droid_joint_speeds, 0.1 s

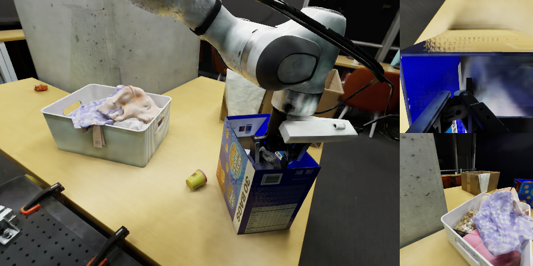R joints -21 43 -12 -78 10 120 -78, 636 -362 184, -1 1 -100, -69 73 1, 57. Camera 173 -424 544, 72 43 -54, 55 -83 7

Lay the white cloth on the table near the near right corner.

[0.16, -0.62, -0.06, -0.70, -0.16, 0.42, 0.16, 0.81]
